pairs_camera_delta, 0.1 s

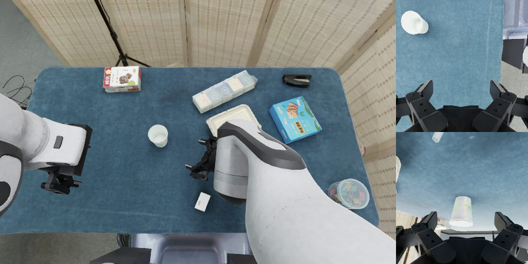R -11 75 729, -64 -11 76, -46 85 -27, 85. L -283 78 522, 0 35 94, -7 94 -35, 85. Camera 821, 0 -35 -94

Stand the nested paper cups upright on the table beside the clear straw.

R: position x=-16 y=-6 z=+14 rotation rx=+1.8 ry=-2.2 rz=+2.3
